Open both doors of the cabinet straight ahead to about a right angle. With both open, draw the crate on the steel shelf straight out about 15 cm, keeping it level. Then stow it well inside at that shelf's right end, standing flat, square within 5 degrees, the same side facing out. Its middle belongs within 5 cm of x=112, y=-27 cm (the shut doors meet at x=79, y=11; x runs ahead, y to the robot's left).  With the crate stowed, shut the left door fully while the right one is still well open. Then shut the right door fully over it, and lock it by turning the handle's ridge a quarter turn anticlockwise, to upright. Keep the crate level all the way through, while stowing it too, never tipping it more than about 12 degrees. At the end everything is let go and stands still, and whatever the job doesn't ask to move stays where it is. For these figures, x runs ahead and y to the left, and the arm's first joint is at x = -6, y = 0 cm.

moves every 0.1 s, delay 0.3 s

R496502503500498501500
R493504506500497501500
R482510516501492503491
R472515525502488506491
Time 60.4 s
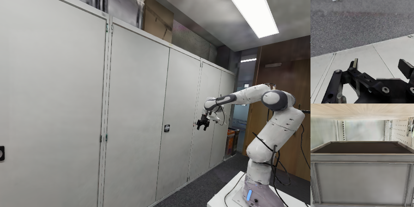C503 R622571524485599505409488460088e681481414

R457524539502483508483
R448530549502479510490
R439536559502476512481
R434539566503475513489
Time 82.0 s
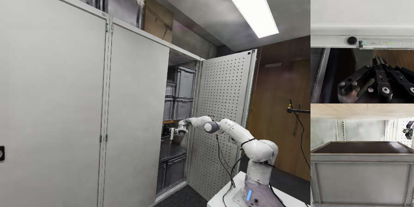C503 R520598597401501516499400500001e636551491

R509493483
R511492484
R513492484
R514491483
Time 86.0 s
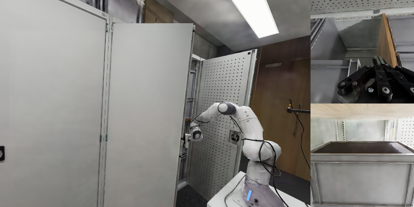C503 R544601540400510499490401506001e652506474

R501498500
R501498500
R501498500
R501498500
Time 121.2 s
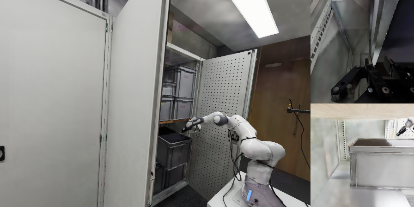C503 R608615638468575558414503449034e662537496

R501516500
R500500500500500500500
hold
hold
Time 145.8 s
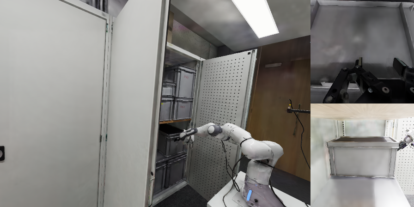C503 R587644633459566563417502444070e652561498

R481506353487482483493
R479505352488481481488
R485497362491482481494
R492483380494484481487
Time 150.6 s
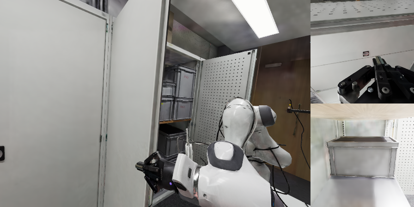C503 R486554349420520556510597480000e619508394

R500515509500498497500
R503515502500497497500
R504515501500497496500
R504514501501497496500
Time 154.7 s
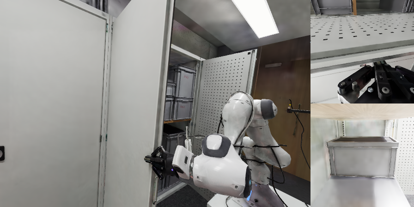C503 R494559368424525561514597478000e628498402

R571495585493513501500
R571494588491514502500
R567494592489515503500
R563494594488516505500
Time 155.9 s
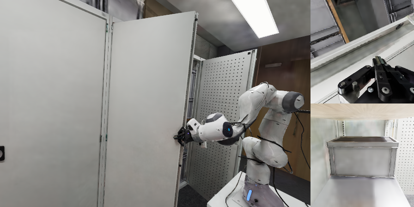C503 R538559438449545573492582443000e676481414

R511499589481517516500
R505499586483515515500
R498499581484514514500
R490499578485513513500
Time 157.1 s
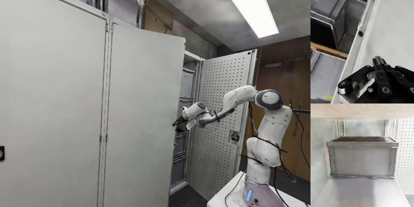C503 R546558512456564562434524429000e671481426

R466505560497505506500
R466505558497504505500
R466505555497503505500
R466506552497503504500
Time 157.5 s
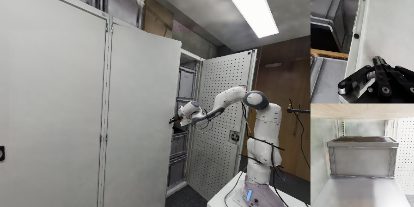C503 R541558530455565561425509434000e659483433

R466506548498502504500
R466507544498502503500
R466507540498501503500
R467508537497501502500
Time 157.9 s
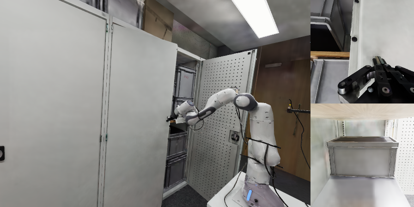C503 R535558545453564560421500439000e650487439

R469508534497500502500
R470509532497500501500
R473509529497500500500
R474510526497501500500
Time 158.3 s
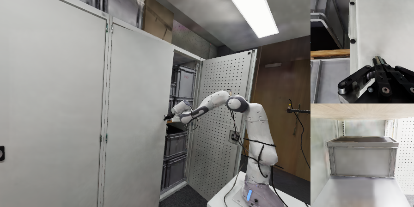C503 R529557555452563560419493442000e643492446

R477510523497501499500
R478510520497500498500
R481510516497499497500
R483510514498499497500
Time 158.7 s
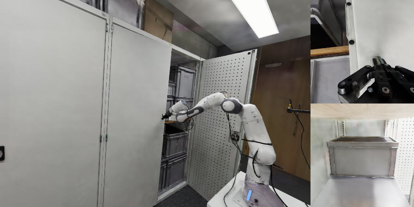C503 R523557563450562560418487444000e638497452

R487510510498499496500
R489511506498499496500
R491511503498498496500
R493511501498498496500
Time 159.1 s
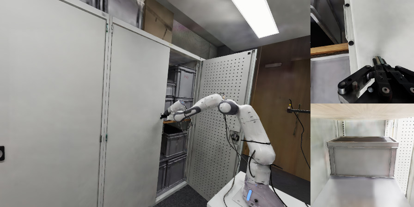C503 R520557568449562560418485445000e636500455

R494511501498498496500
R495511501498498496500
R495510501499499496500
R496507501
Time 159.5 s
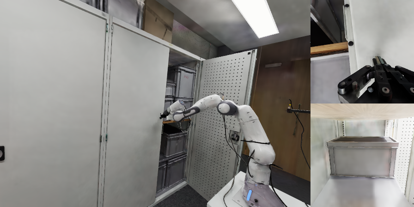C503 R519557569449562560418485445000e635501456

R498504501
R499501501
hold
hold
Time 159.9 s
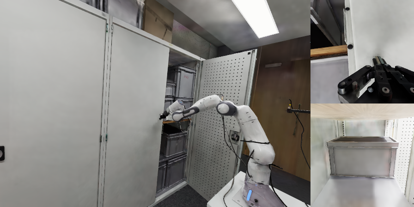C503 R518559569451565558418487445000e634502457

hold
hold
hold
hold
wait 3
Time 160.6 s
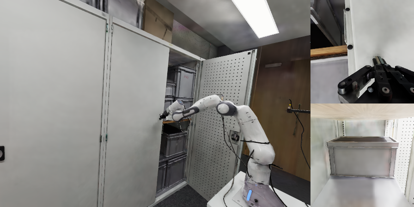C503 R518560569451565558418487445000e634502457

R505500498
R511500494
R528500483
R545500472
R567503467498501501500
R585505464496503500500
R599512476494505499500
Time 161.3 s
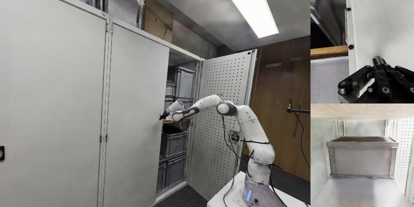C503 R519560569451565558418488444000e635501457

R606519488492506498500
R607525498491506497500
R605528504491506497500
R602528505491506497500
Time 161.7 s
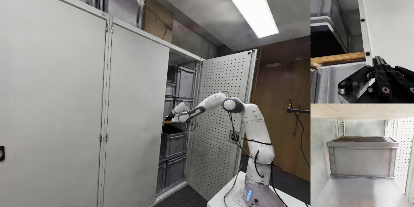C503 R538563567454567559416488448000e644494452

R601527503491506497500
R601522496490506497500
R602518489489506497500
R603510478488506498500
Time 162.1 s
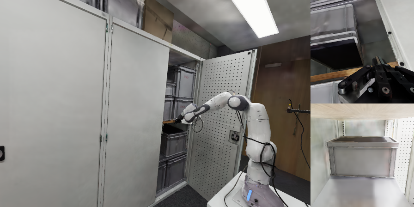C503 R567572574461573555412486455000e654490451

R603503470488506498500
R602495458488506500500
R601490450487506501500
R598484440487506503500
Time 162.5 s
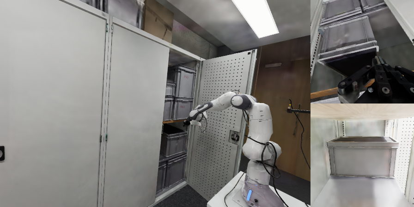C503 R596578579466579550408484464000e661487449

R596480434487506504500
R593478430488506505500
R590478428488507507500
R588480429488508509500
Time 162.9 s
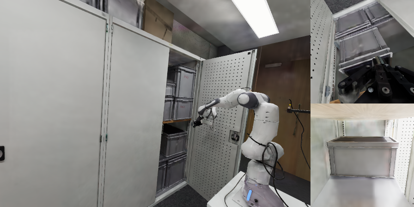C503 R625576572468585542407479472000e668483438

R586481431487510511500
R584483434487512514500
R583484437487514516500
R582486441487516518500
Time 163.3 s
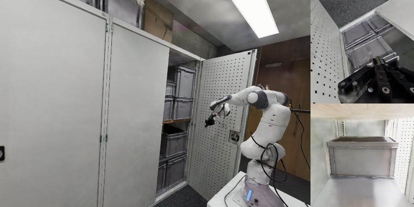C503 R653569558466588533406470482000e674481423

R580487444487519521500
R579487449486522524500
R578486455485525528500
R578485462485529530500
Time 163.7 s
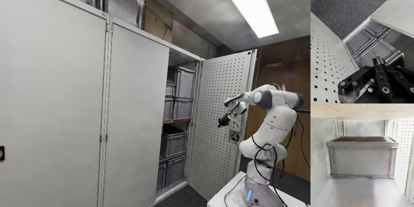C503 R681563543457586527410456500000e678481413

R579485469485530531500
R580482480489529530500
R581479489493527528500
R580474502500524524500
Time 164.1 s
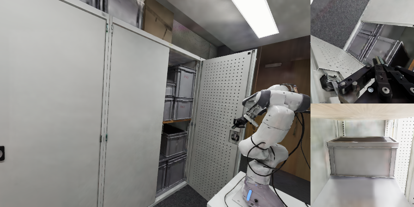C503 R708559529443577529428437527000e682481412

R579470511505522520500
R576465521512519515500
R575463526516516511500
R568464528518514508500
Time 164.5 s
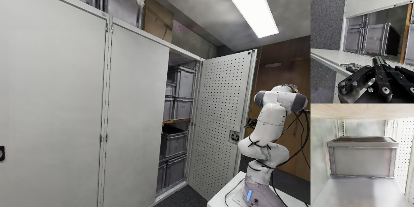C503 R734552525435562544456422545000e688482422

R562468527518512507500
R540475529515509505500
R522480530512507505500
R496487532508505504500
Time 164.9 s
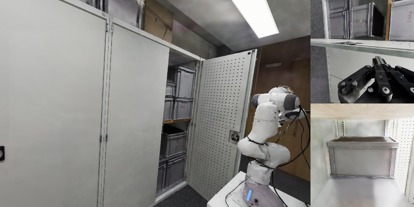C503 R756540532439547564472412538000e694484434

R478490532506503503500
R466493532504503503500
R461495531503504503500
R463495523503505504500
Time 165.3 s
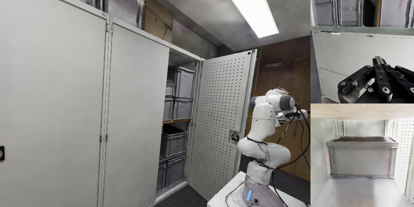C503 R762535541441538572476408529000e697486441

R468495514502506505500
R479494503502506506500
R488494496502506506500
R493495493501506506500
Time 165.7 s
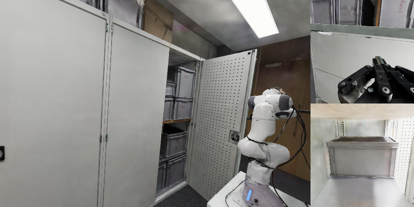C503 R753535553441539571473408527000e694486442

R495497493501506506500
R495497493501506506500
R495498494501506505500
R495498494501505505500
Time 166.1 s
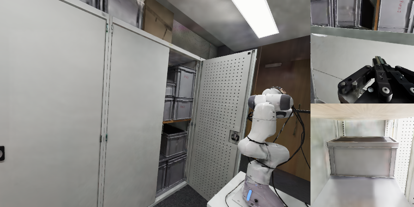C503 R750534554441538571473408527000e693485440

R494498494501503504500
R495500495500502503500
R497502497
R499503500
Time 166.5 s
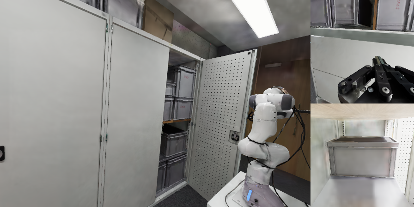C503 R750533553443536574477407527000e692484437

R500503502
R502502502
R502501502
R503501502
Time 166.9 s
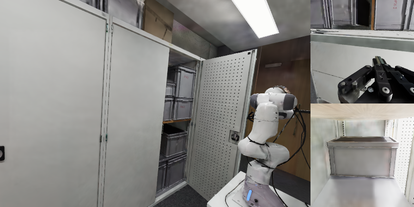C503 R749533552443534575480406527000e691484434

R503501502
R503501502
R503501502
R503501502
R503501501
R503500501
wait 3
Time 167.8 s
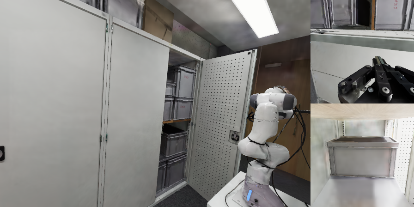C503 R749533553443534575479406528000e691484435

hold
R499500498
R499500498
R498500498
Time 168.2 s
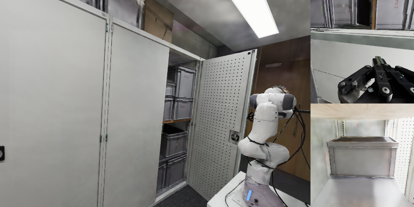C503 R749533553444535575479406528000e691484435

R498500498
R498501498
R497503497
R495503495
R492503493
R490503491
R488502489
R485502489501498501500
R483502488501497502500
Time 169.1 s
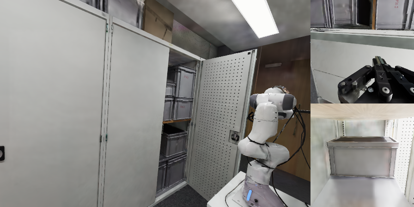C503 R749534553444535575479406528000e691484435

R481503489501496502500
R480504489501495503500
R478505488502495503500
R476506487502494504500
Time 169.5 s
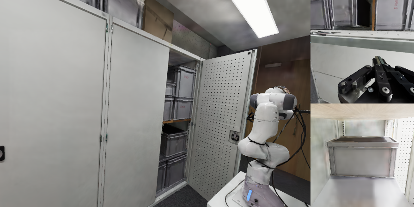C503 R748535551443534574480406528000e691484434

R469508484502492506500
R463510482503490508500
R449514478503486511500
R439519475503483514500
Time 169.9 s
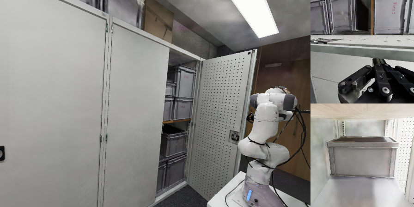C503 R744536550438532572483405528000e691483434

R425523474502480517500
R415527474501478518500
R405528477501477518500
R398527479502477517500
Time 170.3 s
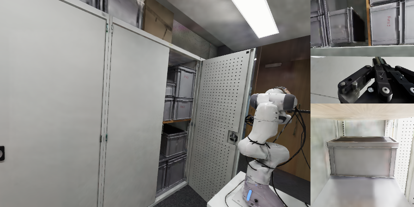C503 R732540545427525564491404526000e691484435

R395523483504479514500
R395518487506481512500
R396513493507483510500
R398509497508485509500
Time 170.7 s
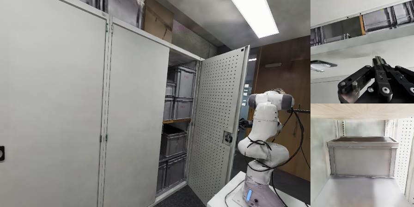C503 R707548539411511545502404527000e690484438

R401507501509488508500
R403507504509489508500
R406509506508491506500
R408512508507493504500
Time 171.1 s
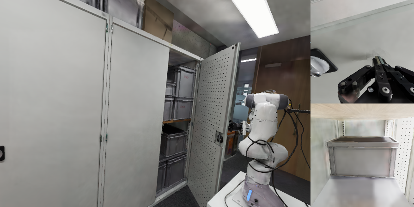C503 R677553538404500528507403524000e687484441

R410516507507495502500
R412517506506497500500
R415518503506498500500
R417518502506498499500
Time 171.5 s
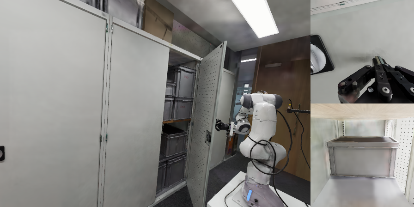C503 R649554541402491516511402519000e682485445

R419518502506499499500
R421518504506499499500
R424518509505500499500
R427518513505500498500
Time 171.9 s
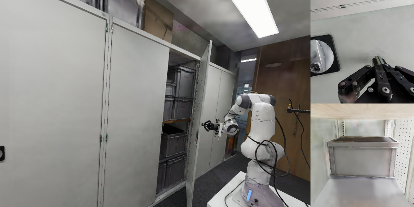C503 R623558542401489510512402515000e676486448

R431517521505501498500
R433516526506502498500
R436516530506503497500
R438517532505505497500
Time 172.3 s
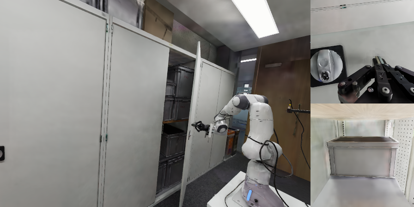C503 R600561544401488507513402512000e670487452

R441517534505507496500
R443516535505508496500
R447516535504510495500
R451515536504511495500
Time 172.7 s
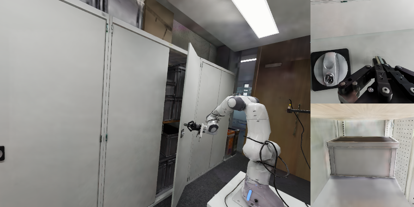C503 R582564551401489509512401509000e663491458

R455514535504512495500
R458514535504513495500
R461514534503514494500
R464514533503514494500
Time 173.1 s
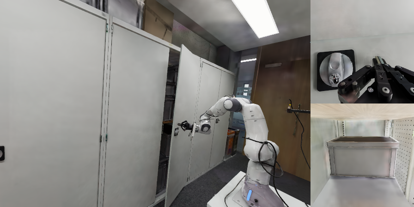C503 R567567560402491517510401505000e657495462

R466513532502513494500
R469512531502513494500
R472512530502512494500
R474512528502512494500
